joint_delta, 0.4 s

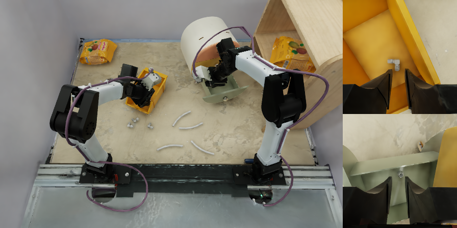R joints 18 112 86 -48 -23 -86, 402 -141 80, 13 45 -88, 94 23 25, 25. L joints -15 98 52 -13 22 30, 339 159 31, 36 -49 -79, -79 -61 3, 27. Camera -168 31 879, 46 1 -89, 1 -100 -1

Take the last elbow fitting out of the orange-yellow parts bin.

R500500500500500500501 L500525501521494492499
